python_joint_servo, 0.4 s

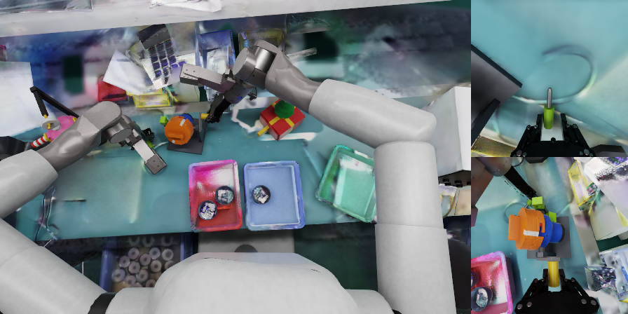R joints 90 6 -111 -58 73 35 42, 471 114 126, -8 52 -85, 97 -14 -18, 18. L joints -86 61 115 -92 20 -12 -58, 422 349 19, 11 9 -99, -64 77 -1, 30. Camera 138 3 855, 27 4 -96, 1 -100 -4
right.servo_j([1.570, 0.105, -1.944, -1.017, 1.269, 0.611, 0.731])
right.gripper.move(0.018)
left.servo_j([-1.508, 1.059, 2.010, -1.612, 0.345, -0.210, -1.017])
left.gripper.move(0.030)

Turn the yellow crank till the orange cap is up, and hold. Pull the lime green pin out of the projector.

right.servo_j([1.561, 0.088, -1.952, -0.984, 1.257, 0.596, 0.744])
right.gripper.move(0.000)
left.gripper.move(0.031)
